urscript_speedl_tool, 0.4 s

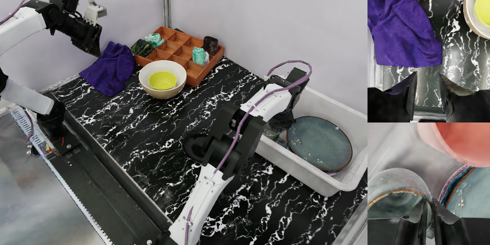R 314 739 609, 20 88 43, 97 -23 2, 6. L -320 622 877, 43 75 50, 76 0 -65, 30. Camera 823, 0 76 65, 100 0 0

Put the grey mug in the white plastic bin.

speedl(in_tool([0.016, 0.009, -0.015, -0.03, 0.05, -0.02]), a=5) # right
rq_move(255) # right
speedl(in_tool([0.000, 0.000, 0.000, 0.00, 0.00, 0.00]), a=5) # left
rq_move(165) # left
